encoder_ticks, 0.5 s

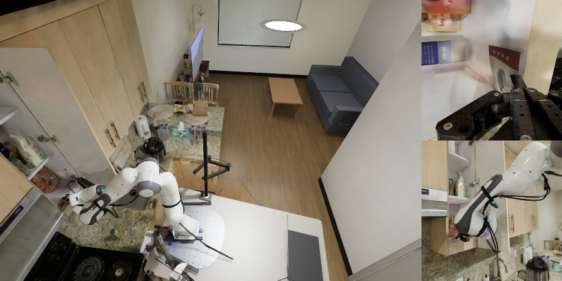R joints 32 0 -11 -138 34 199 -117, 648 149 685, 84 14 -53, -51 -11 -85, 0. Camera -386 570 1858, 17 -70 -69, -97 -23 0
2416,2045,1921,481,2439,4315,721,0

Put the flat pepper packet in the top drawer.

2279,1888,2037,408,2409,4096,711,0
